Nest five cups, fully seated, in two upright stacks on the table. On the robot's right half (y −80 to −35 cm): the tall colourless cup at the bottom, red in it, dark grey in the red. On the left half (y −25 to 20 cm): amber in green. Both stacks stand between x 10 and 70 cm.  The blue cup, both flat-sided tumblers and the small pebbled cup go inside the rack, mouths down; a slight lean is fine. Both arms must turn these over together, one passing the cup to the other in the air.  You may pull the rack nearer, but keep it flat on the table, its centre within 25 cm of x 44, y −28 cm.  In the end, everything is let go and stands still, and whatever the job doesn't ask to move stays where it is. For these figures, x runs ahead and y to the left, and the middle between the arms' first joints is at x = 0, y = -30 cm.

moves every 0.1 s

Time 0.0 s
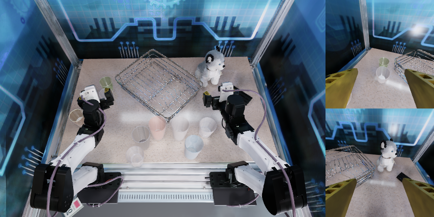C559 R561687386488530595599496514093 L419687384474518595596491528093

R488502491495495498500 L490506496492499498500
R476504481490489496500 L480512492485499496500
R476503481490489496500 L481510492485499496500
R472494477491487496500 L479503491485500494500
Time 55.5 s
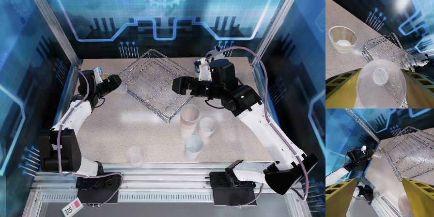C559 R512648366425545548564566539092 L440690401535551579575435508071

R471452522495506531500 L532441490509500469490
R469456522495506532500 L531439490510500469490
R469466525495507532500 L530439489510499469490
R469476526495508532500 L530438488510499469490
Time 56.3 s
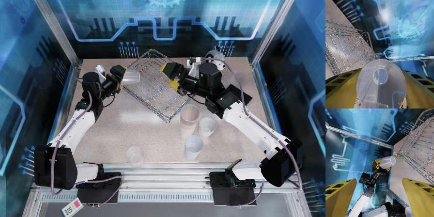C559 R498648377417516554528595514092 L457668396551520584528404505071

R481505521493510529500 L518445490508496471490
R482503518493509525500 L514452492507496475490
R485501515494507521500 L509462493505496480490
R489495512497506517500 L504469494505496485490
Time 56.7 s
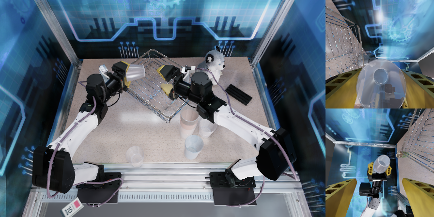C559 R493655381418508557511599502092 L463661395552509585507400506071

R489489513499505514500 L500472495506497490490
R487486513501504511500 L498474495506497494490
R486485513501504509500 L497475495507498496490
R487483512502504508500 L498476494507498497490
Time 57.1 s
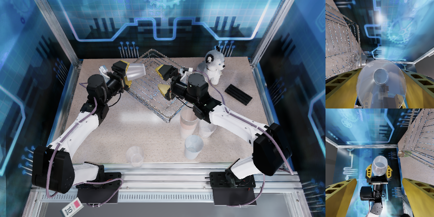C559 R491657383419506559505600497092 L463660395550507586502400507071

R489477510504504508500 L498476494507499497490
R489476509505503508500 L498476494507499498490
R489480508505501506500 L499479495507499498490
R488484508504501505500 L499485497505499499490
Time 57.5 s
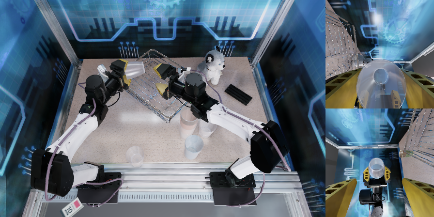C559 R489657384419505559503600497092 L463656393550502587500400502071

R489485507504500504500 L500492499
R491483506505500505500 L500498500
R492481504505501505500
R493480504505501505500
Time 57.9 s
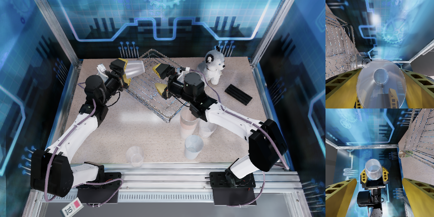C559 R488658385419505559504600496092 L463655393549500587500400501071

R493481504505501505500
R493481504505501505500
R494483503504501504500
R497489503503501503500
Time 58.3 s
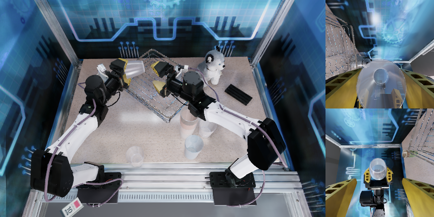C559 R486654385419500558500600500092 L463655393549500587500400501071

R500495503
R501500503
R501503502
R501503501
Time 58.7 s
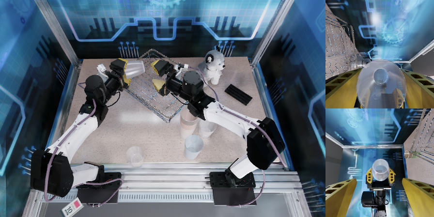C559 R486653386419498559499600501092 L463655393549500587500400501071

R501502500
R501502500
R500502500
R500502500
R500502500
hold
R500502500
R500502500
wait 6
R490505508498500499500
R479509515497500498500
R471508520497500498500
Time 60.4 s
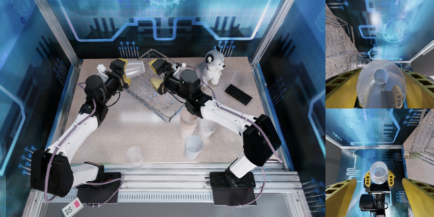C559 R483654389419500559500600500093 L463655393549500587500400500071

R469506519497500498500
R475501514
R481498512
R487495508500500500500
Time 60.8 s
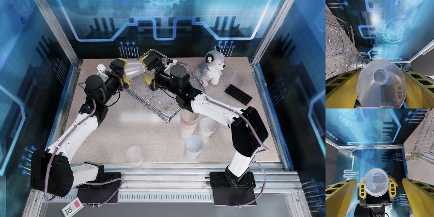C559 R475654394419500559500600500093 L463654393549500587500400500071

R490493506501500501500
R493496502
R495498500
R496498499
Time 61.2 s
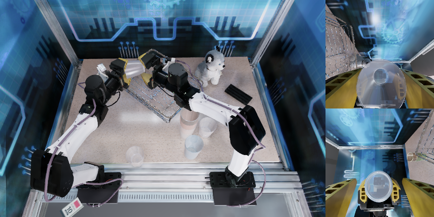C559 R473654395419499559500600500093 L463654393549500587500400500071

R497498500
R497498500
R497499500
R498501499500500500460
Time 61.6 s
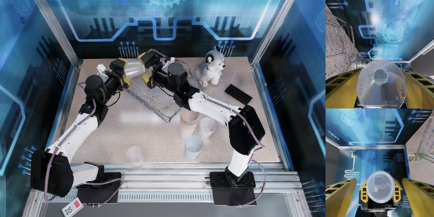C559 R473652395419499559499600501083 L463654393549500587500400500071

R499502500499500500460
R500502500499500500472
R500501500500500500487
R500501500500500500487
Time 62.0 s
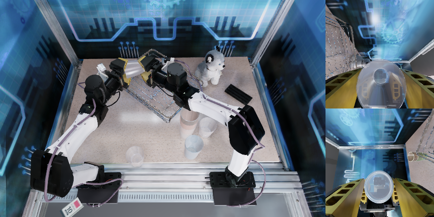C559 R472653395419499559499600500060 L463654393549500587500400500071

R500500500500500500488
L500502500499500500522
L500502500499501500522
L500502500499500500516
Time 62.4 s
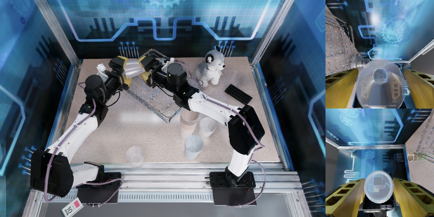C559 R472653395419499559499600500060 L463654393549500587500400500092

hold
hold
hold
R511504499499497499490 L496504488498503500500
R522510499498495498490 L492508476496505501500
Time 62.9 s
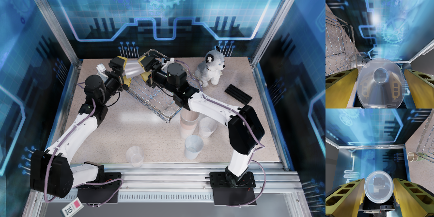C559 R473654395419500558499600500060 L463653392550500587500400500092

R528519504499494493490 L490512464497507504500
R533525508501494488490 L490522459497509507500
R529523515507495482490 L492524461501512512500
R517516512512492479490 L497532464501515517500
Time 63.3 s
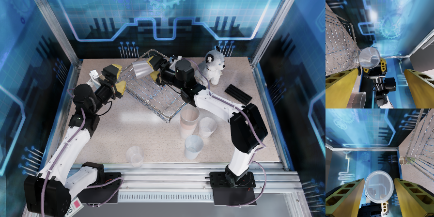C559 R482661402419508558510600500060 L459652379555500584506400496092

R505513506515488477490 L502544468500517521500
R499512507516487476490 L505549468499518523500
R498519508516487475490 L508550467500519523500
R502526511515488474490 L508548466501519523500
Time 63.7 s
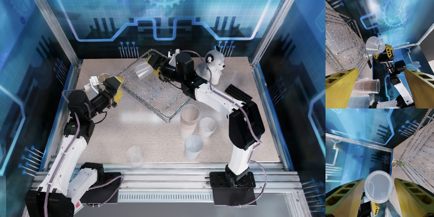C559 R481663405417517553529594516060 L458660370565509575526404489092

R502528512514488473490 L509549466501519523500
R501527511514488473490 L508549466501518523500
R501524511515488473490 L508549466501518523500
R502524511515489473490 L507549466501518523500
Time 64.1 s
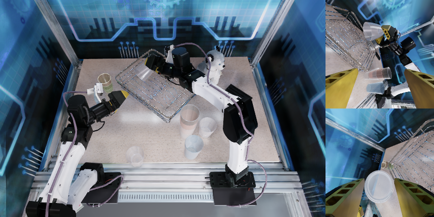C559 R480669410419531549549581531060 L460667361573519566544413477092

R503525512515489473490 L508546466502518523500
R504527512515490473490 L508544466502518523500
R504528513515490472490 L507542466503518523500
R504528513514490472490 L506539467504518524500
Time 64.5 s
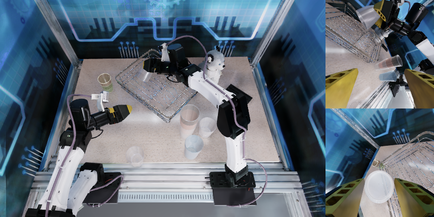C559 R479675414423542547563562547060 L461676353575533557559427465092

R503526513515490472490 L507536466505518524500
R503526511514490472490 L506534467505518524500
R503527510514490472490 L504533468506517525500
R501528510514490472490 L502534469506516525500
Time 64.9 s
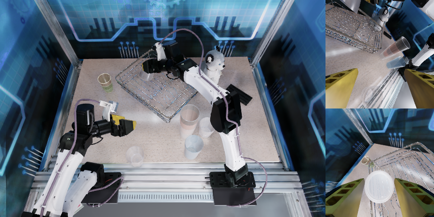C559 R479680420430553549571538560060 L464683343576545546565445447092

R499525509515490473490 L501535469505516525500
R497522510517490473490 L499535469505515525500
R497517510517490477490 L498537471504514526500
R496513510516491481490 L497537471504513526500
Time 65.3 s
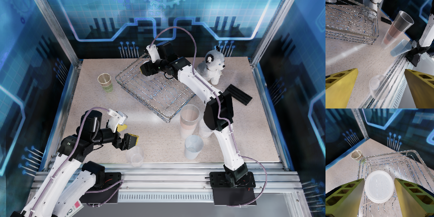C559 R477685423438559552570511570060 L466690332573558537563466430092

R500520505509493486490 L495539473504512527500
R503527501503496490490 L493540476505511527500
R503524499500498494490 L493544483506508527500
R503521498499498496490 L494546490506505526500
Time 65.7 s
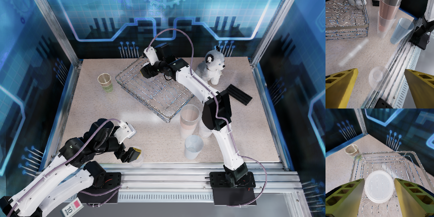C559 R477690424442562553568502573060 L468696324565569531554486417092

R501513499500498497490 L492542497504500522500
R500507500 L493536499502498517500
R500506500 L496531499501498513500
R500506500 L498529497499499510500
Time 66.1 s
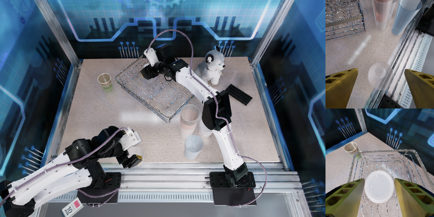C559 R477691424442562553568501573060 L469702321558575531550498413092

R500506500 L500526497499500508500
R500504500 L499522500498498506500
L499522501498498505500
L498523501498497504500
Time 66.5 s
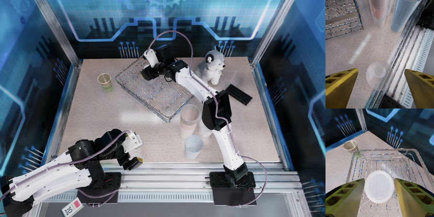C559 R478693424442563552567500574060 L469705320556577531548500412092

L497525501498497504500
L497524501497497503500
L498520501498497502500
L498516501498497502500
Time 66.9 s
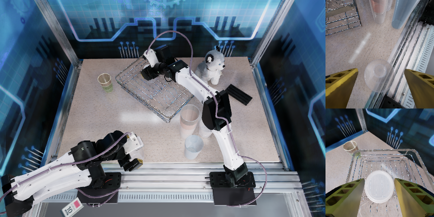C559 R477692424442563552567500574060 L469708320555578530547500412092

L499513501498497501500
L498512502498497501500
L498512501498497502500
L498513501498497502500
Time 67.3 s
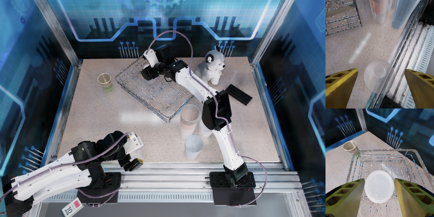C559 R477692424442563552567500574060 L469709320555578530548500412092

L498511500498497502500
L498507501499498501500
L499504501
L500502501
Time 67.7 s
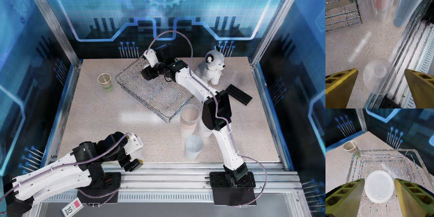C559 R477692424442563552567500574060 L468711320554579530550499413092

hold
hold
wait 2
R499505503502500502490 L501504502500501500500
R497510506504500504490 L503506504501502498500
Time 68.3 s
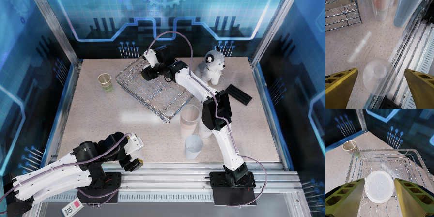C559 R477695424442563552567500574060 L469712320554579531550500413092

R497522505503500503490 L502515503
R496523504504500504490 L501521500500503499500
R496509505505500504490 L503514498500504499500
R496512504504500503490 L504507498500503498500
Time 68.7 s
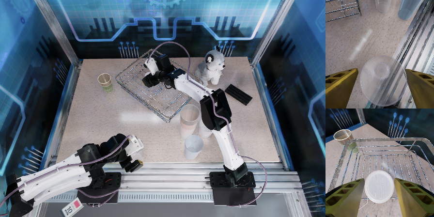C559 R478707423443564552567500574060 L467719321551580531551501414092

R497515505503500503490 L506504498500503497500
R497519503 L504506497499503498500
R499525501500500501490 L502508497499502499500
R499526501499500500490 L501506498500501499500
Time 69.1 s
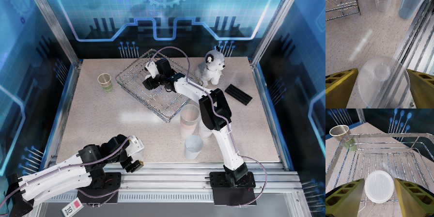C559 R478712423442563552567500574060 L468721321552580531551501414092

R499524502 L501504498
R499522501 L501501498
R499516501 L502498499
R499510502 L502498499
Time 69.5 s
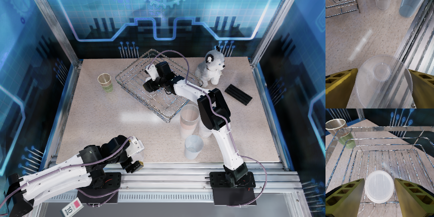C559 R478716423442563552567500574060 L467722321551580531551501414092

R499508502499500500518 L502498499
R499508501499500500518 L502498498
R499508501499500500513 L501498499
R499508501 L501498499
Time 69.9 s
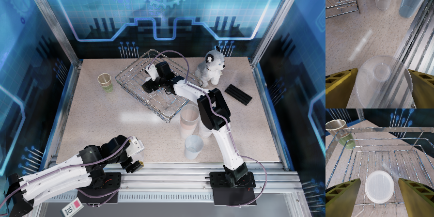C559 R477717423442562552567500574076 L468722321552580531551501414092

R500508500
R500506500
R500487499 L500500499499500500478
R500469498499499500500 L500500499499500500478
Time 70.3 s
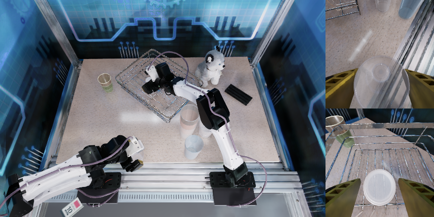C559 R477719423443563552567500574076 L468722321552579531551501414082

R500466498 L500500499499500500487
R499453499499500505500 L500500499499500500490
R500446498498501508500 L500500499499500500490
R500441497497501511500 L500500499499500500490
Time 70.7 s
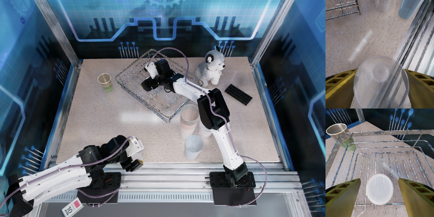C559 R476713424442563551568503574076 L468722321552579531551501414081

R502426498497504517500 L501487494496502500490
R504416499497507523500 L503474489494505499490
R505425497498506519517 L503475490494505499490
R506423491498507521517 L505467501494501493490
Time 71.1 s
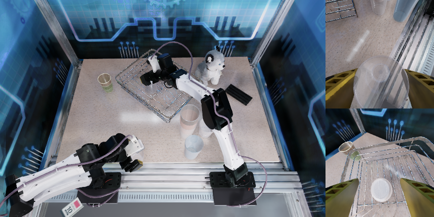C559 R477702425437557553572516568088 L468717319555579527548496413081

R506424486497507522509 L502465511492498489490
R508423480496508525500 L499460522491494485490
R510420479497509527500 L502455525492495481490
R511422474497509528500 L503456524492497480490
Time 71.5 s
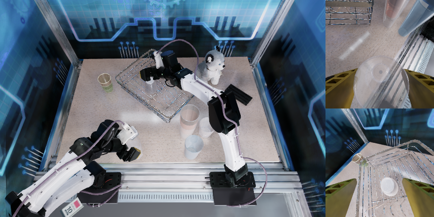C559 R479690421433549555573534559092 L466708328560574529560481423081

R512424471498509528500 L504457524492498479490
R514429468497510528500 L504456525493498478490
R514432467497511527500 L504456526493498477490
R516436468498511526500 L505455527495498478490
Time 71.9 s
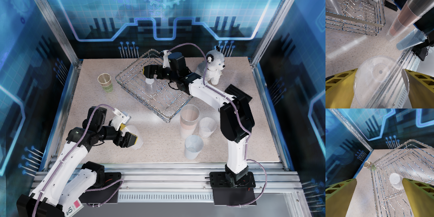C559 R484679413430539560570553547092 L464699339569566530564462433081

R515440467498511525500 L505454529497497478490
R513448474500509521500 L507459523499499481490
R514450474499509521500 L506458525500497481490
R517451473499510521500 L506455529500496481490
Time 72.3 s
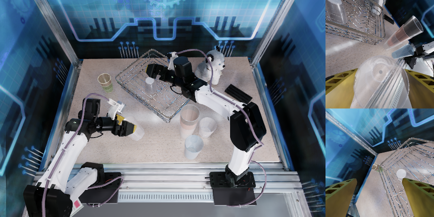C559 R488672405429531563563568538092 L463692346577557531562449441081

R515456475499509518500 L505459526501496483490
R516452473499510519500 L505457528501495483490
R518449472499511521500 L506454529500495481490
R517458476500509518500 L505459525501496484490
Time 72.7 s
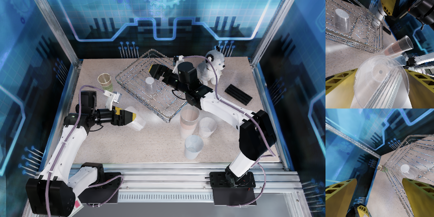C559 R491666398431525568556578528092 L464684354581547535559438448081

R519456474499510519500 L508456527500495483490
R521455472498511521500 L512453527499495481490
R518462476499509517500 L511458523500497484490
R520459473499510519500 L512456526500495483490
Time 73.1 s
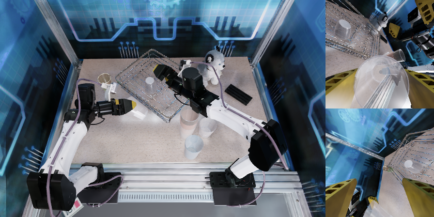C559 R495660391433519572545587520092 L465677362583538540554428457081

R522458472498512521500 L513453528498492482490
R526461465496513523500 L517449531496490479490
R529458462496514524500 L518446534495488477490
R532461463495515525500 L518446536495486476490
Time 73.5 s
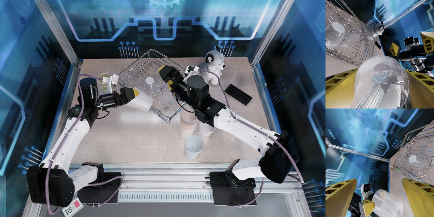C559 R499653381437511577530595511092 L471669368585527544543415469081

R534467464494516525500 L517446537494485476490
R529478462492514524500 L517445537494485475490
R524487462492511522500 L516444536495485476490
R519492472494508516500 L510452528498487481490
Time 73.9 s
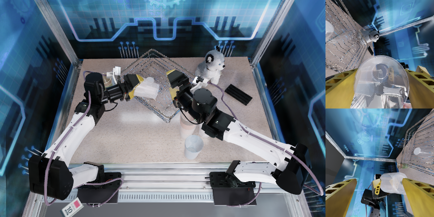C559 R503647369442504582510599503092 L477661376584517551528405486081

R515492487496507512500 L508454524499489483490
R511490498498506509500 L507457521500490484490
R506489499500504508500 L509459521501492485490
R503488498501502507500 L508462518502493487490
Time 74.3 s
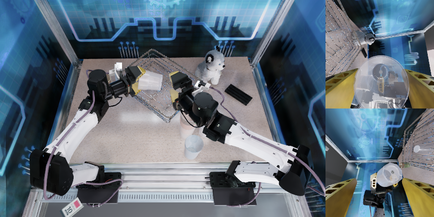C559 R505647369446502584503600499092 L480656380583511555516401495081

R502488500501502505500 L507464516502493488490
R503490501501502504500 L507466513502494490490
R504489501502502503500 L507468512502495490490
R505487502502502503500 L506470511502495491490
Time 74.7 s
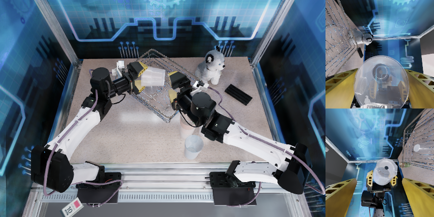C559 R504648369446503584502600498092 L483653382582509557509400502081

R505485502503502503500 L506471511502495491490
R504485502503502503500 L506470510503495491490
R505484501503502503500 L504471509505496492490
R506482500503502503500 L501472509507496494490
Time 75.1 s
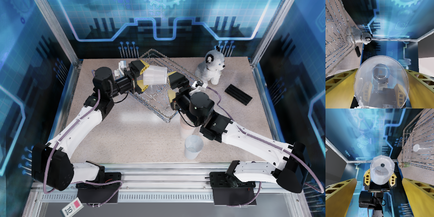C559 R503649370446504584503600497092 L485652383581508558504400508081

R507481500503502503500 L500473508508496495490
R507481500503502504500 L500474508508496496490
R507481500503502504500 L500474507508497497490
R507482500503502503500 L500475507508497497490
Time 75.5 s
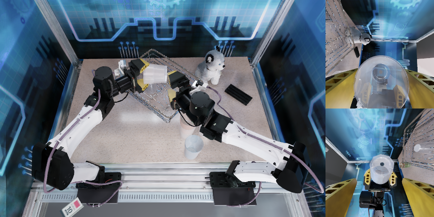C559 R503648370446503584502600498092 L485650384580506559502400507081

R507485499503502503500 L499477505508498497490
R506489498502501502500 L499485503506498498490
R505493498 L500494502503499499490
R504495498 L500498501
